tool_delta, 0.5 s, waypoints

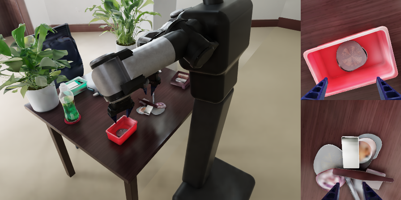R -12 722 975, -4 99 -10, -94 0 35, 31. L -144 733 786, -11 98 14, 78 0 62, 66. Camera 843, 0 62 79, 100 0 0

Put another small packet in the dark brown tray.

R491499585494496499499 L500500500500500500501
